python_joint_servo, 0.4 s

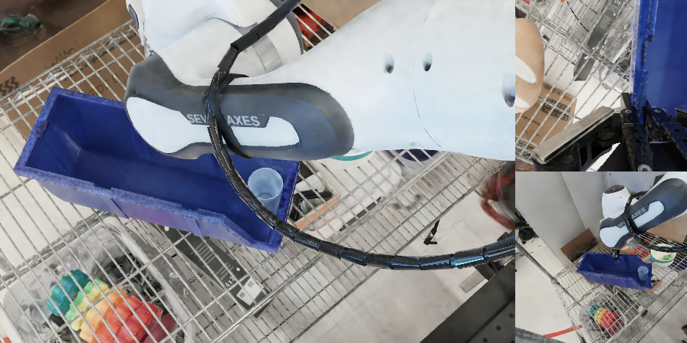R joints 11 54 0 -76 5 137 -31, 761 155 116, 12 9 -99, -62 78 0, 9. Camera 340 332 864, 35 -26 -90, -60 -80 0
arm.servo_j([0.185, 0.942, 0.000, -1.323, 0.086, 2.389, -0.549])
arm.gripper.move(0.009)

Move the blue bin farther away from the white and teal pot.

arm.servo_j([0.181, 0.902, 0.002, -1.330, 0.089, 2.348, -0.559])
arm.gripper.move(0.000)
